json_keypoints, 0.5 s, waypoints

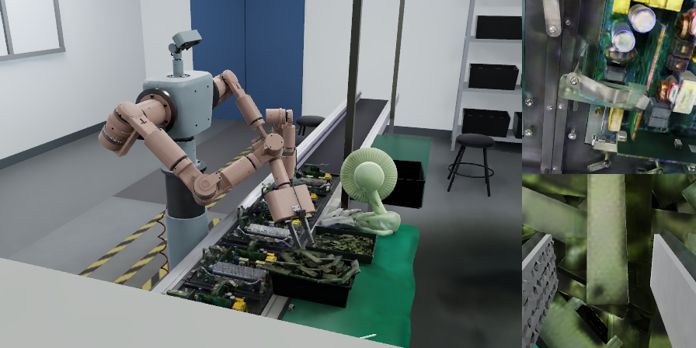R 595 -310 148, 50 -45 -74, -68 -74 -1, 40. L 400 145 116, 0 0 -100, 18 -98 0, 80. Camera 946 -1677 893, -32 88 -34, 94 34 0
{"right": {"points": [534.6, -256.1, 237.1, 614.9, -287.7, 148.5, 574.4, -331.9, 147.9]}, "left": {"points": [400.3, 145.8, 236.3, 409.3, 96.0, 116.4, 391.3, 194.9, 116.1]}}

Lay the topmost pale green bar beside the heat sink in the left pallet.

{"right": {"points": [535.6, -257.7, 211.9, 613.8, -291.3, 123.0, 576.9, -331.8, 122.7]}, "left": {"points": [400.1, 145.7, 236.1, 409.2, 95.2, 116.3, 391.1, 195.3, 115.9]}}
